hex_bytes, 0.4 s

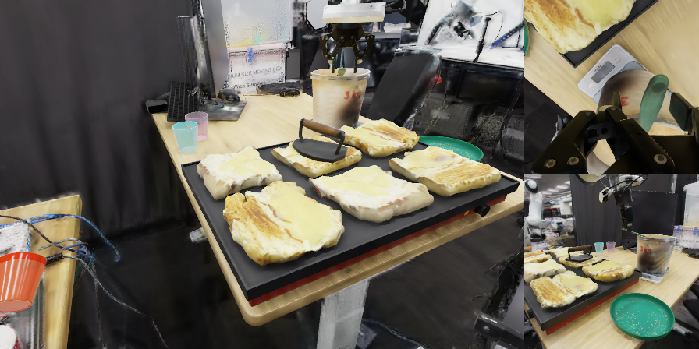R 228 152 879, 7 98 20, -97 2 25, 55. Camera 382, -1 48 88, 100 2 0

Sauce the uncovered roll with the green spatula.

7FB80B81B7FF7F2801850
